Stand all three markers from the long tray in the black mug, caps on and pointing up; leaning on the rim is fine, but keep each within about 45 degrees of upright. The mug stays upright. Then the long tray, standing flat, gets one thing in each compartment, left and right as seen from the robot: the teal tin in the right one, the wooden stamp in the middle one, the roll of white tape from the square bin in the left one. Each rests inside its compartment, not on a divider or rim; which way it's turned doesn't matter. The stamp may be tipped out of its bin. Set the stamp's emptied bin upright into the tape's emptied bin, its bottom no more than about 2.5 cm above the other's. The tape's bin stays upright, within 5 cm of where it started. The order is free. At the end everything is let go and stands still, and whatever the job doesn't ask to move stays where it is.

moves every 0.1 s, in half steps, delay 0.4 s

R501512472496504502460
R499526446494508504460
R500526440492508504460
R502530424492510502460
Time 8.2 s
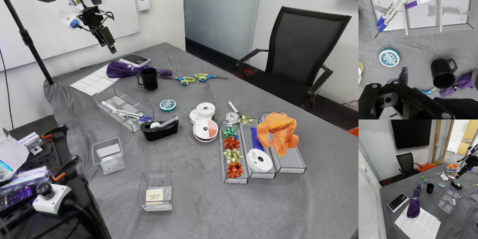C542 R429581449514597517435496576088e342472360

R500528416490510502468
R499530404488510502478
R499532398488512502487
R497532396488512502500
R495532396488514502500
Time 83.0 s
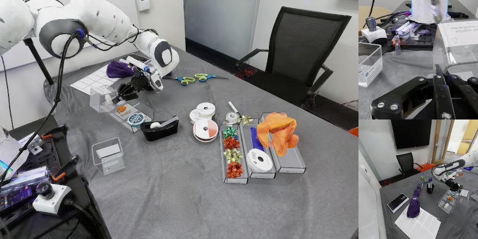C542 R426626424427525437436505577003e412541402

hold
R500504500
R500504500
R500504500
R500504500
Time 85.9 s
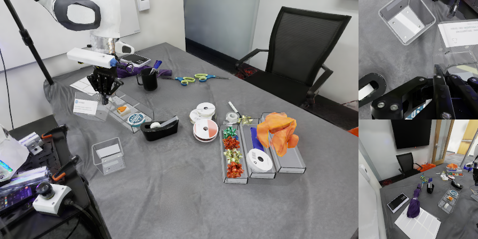C542 R431606394480595477405487528003e357474368

R529486453550462495498
R531490455550464495498
R533494457550464497498
R533504457550464499498
R533512459550462505498
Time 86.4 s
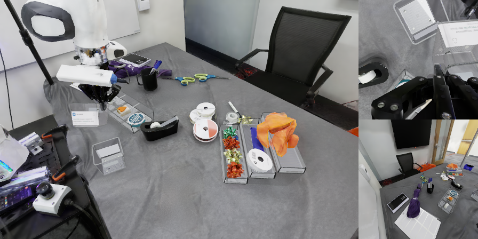C542 R434604383484599504402483507003e347473364

R535524463550462509498
R541532465550464513498
R543544473546466513498
R541548479540470513498
R538546487532474511498
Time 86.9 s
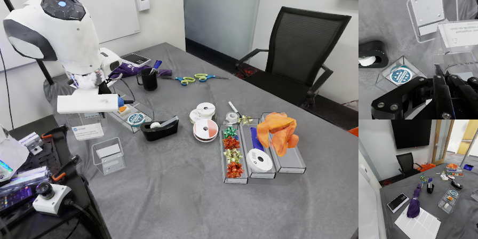C542 R436604374483594531402487485003e351473359

R532540497524480509498
R528532503518484506498
R522524505516486504498
R520518505514488504498
R518516502512488504498
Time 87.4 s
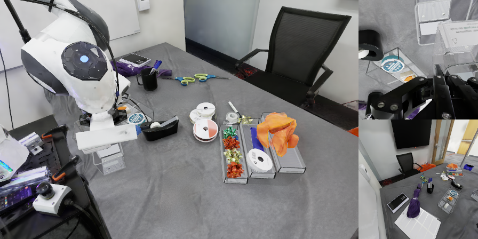C542 R439611369472583548406486468003e368476356

R518516502512490504498
R518516502512490502498
R516512502512490502498
R516506500510492502498
R516502500508492502498
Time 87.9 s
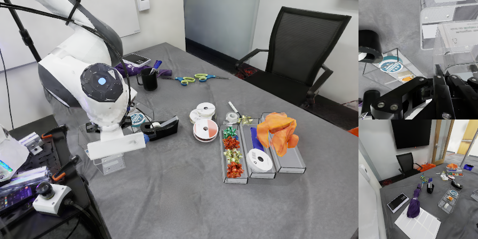C542 R440616369468580551408485464003e377480355

R516498502508492500498
R514496502508492500498
R514496502508492500498
R512500500506494500498
R510502500
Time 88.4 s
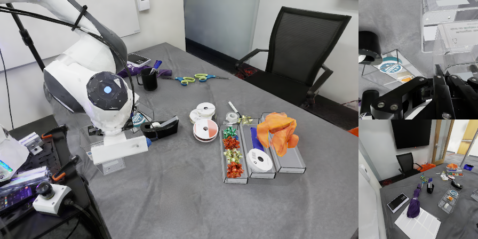C542 R440618369467579552408485463003e380481355

R504504500
hold
hold
hold
R498496500
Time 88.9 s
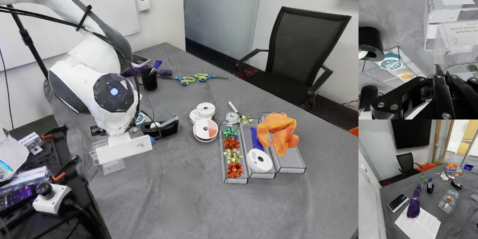C542 R442617369465577553409487460003e381482354

R498496500
R498496500
R498496500
R498496500
R498496500
R500506502498502500498
R502514504496502500498
R502526506
R502538506494502500498
R502554506494502500498
R502564506494502498498
R504558506
R504556504
R504552504
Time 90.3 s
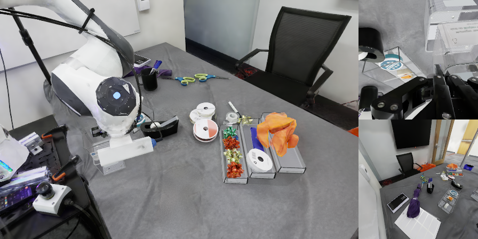C542 R442619370465577554409486460003e383483354

R504548504
R504542504
R504540504
R504540502
R504542502
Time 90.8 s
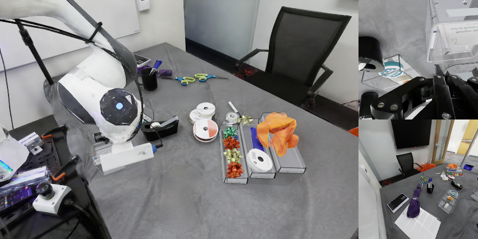C542 R442625370465577553409486461003e387485354

R504540502
R504538502
R506532502
R506528502
R506524502496498498520
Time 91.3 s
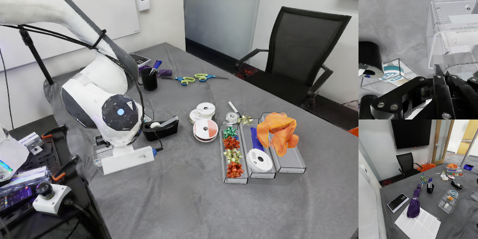C542 R442629370465577553409486461003e389486354

R506524502496498498520
R508522502496498498517
R506522500496498498508
R504516500
R504510500
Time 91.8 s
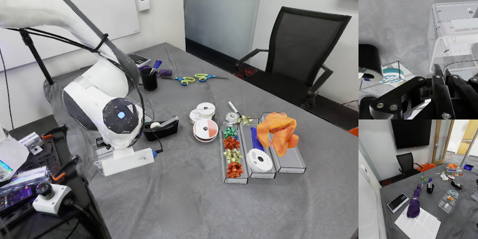C542 R441631370465577553409486461010e390487354

R504502498
hold
hold
hold
R496498498
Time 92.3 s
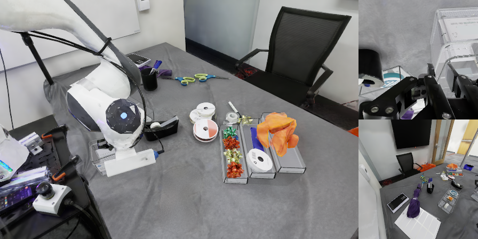C542 R442634371465578552409486460023e392488354

R496498498
R496498498
R496498498
R496498498
R496498498
R496498498
R496498500
R496498500
R496498500
R496498500
R496498500
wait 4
R498472500
R498446498
R500420498500500500540
R502400498500500500540
R508382498498502502540
R514370500496502504540
R518374500496502504540
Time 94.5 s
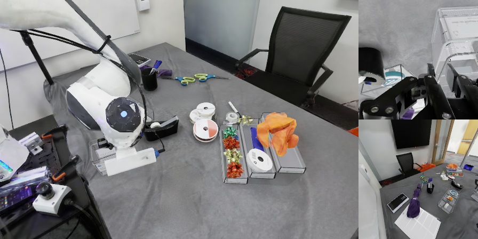C542 R443631371466578552409487460024e390487355

R524382501496502504536
R518422498496502506527
R510458496496502506518
R504486496494502508509
R500498496496502508500
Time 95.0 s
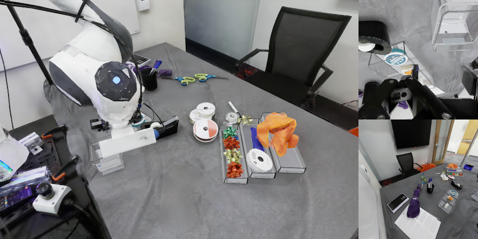C542 R446611371467578553409489459066e379481355

R500500496496502508500
R502500496496502506500
R504500496496502506500
R506500498
R506502498
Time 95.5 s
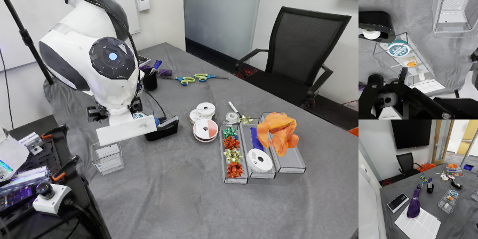C542 R447603371467578553409489460089e375479355

R506504500
R504504500
R502504502
hold
hold
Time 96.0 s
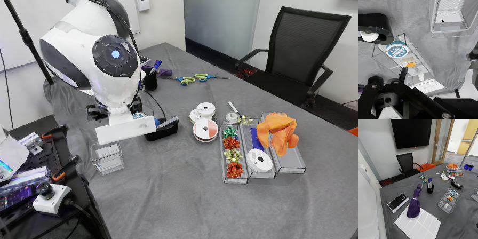C542 R447603371466578552409486461089e375479355

hold
hold
hold
hold
hold
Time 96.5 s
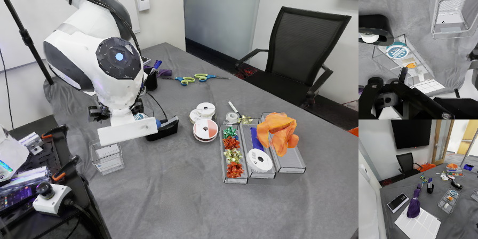C542 R448604370465578552409485461089e376479355

hold
hold
hold
hold
hold
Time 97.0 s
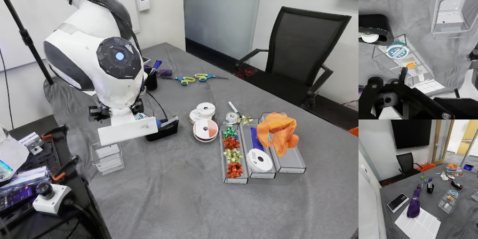C542 R448604371465578552409485461089e376479355

hold
hold
hold
hold
hold
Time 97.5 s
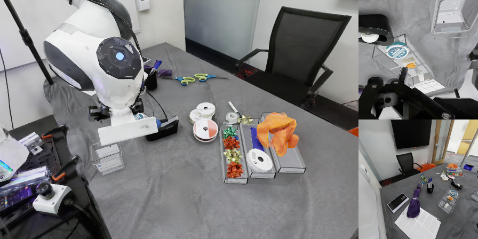C542 R448604371465578552409485461089e376479355

done
